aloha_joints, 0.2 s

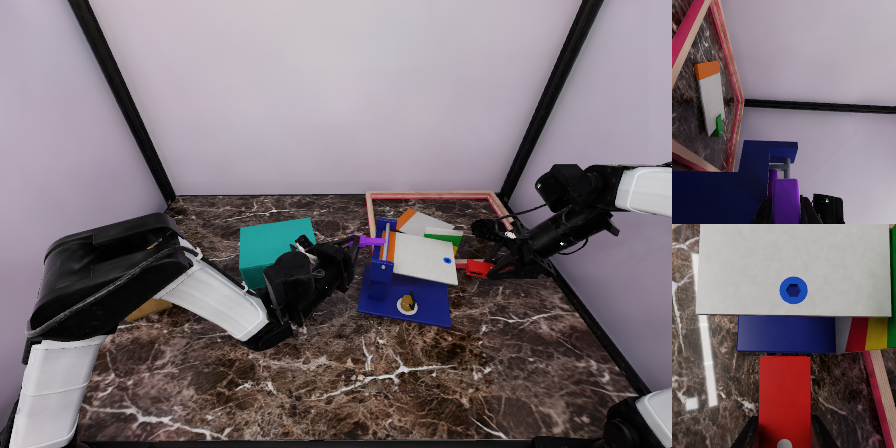R joints 5 89 65 -58 -32 -76, 294 -305 136, 11 54 -84, 98 -20 0, 28. L joints -58 125 57 71 -21 -93, 346 -34 158, 80 -59 5, 2 11 99, 14. Camera -89 1 581, 76 1 -65, 0 -100 -1
[-1.016, 2.179, 1.001, 1.240, -0.372, -1.629, 0.15, 0.084, 1.554, 1.135, -1.014, -0.561, -1.327, 0.30]

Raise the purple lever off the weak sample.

[-1.016, 2.179, 1.002, 1.240, -0.372, -1.629, 0.06, 0.115, 1.566, 1.150, -0.991, -0.562, -1.282, 0.00]
